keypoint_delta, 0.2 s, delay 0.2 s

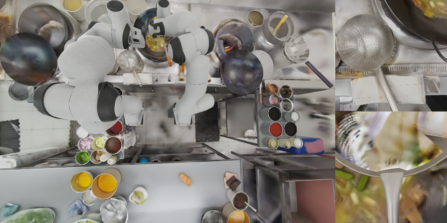R 22 899 742, -1 100 6, 98 0 20, 11. L -196 721 489, -2 100 1, 100 2 -2, 34. Camera 1053, 8 99 7, 100 -8 0

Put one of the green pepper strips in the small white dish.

R529439485510500501489500496 L531522559507499501498500499
